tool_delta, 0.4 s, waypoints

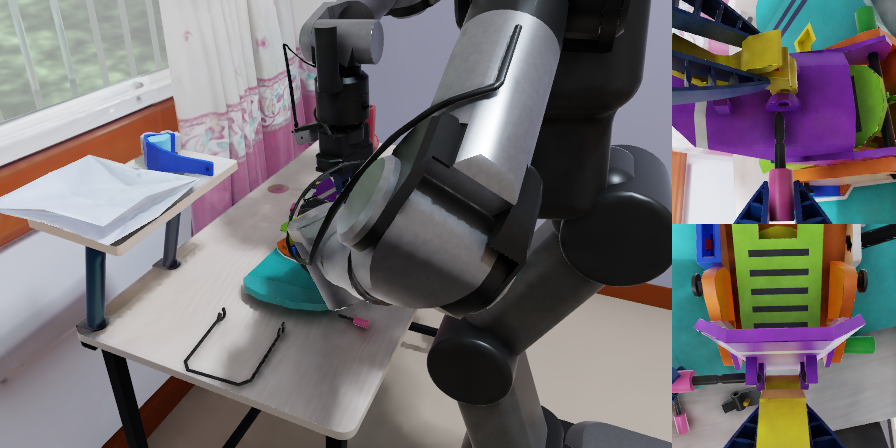R 26 458 876, 5 100 -4, 61 0 79, 20. L -26 486 826, -4 39 92, 45 83 -33, 12. Camera 601, 0 50 87, 100 0 0

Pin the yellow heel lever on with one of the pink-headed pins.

R506501504500500500480 L499501500500500500488
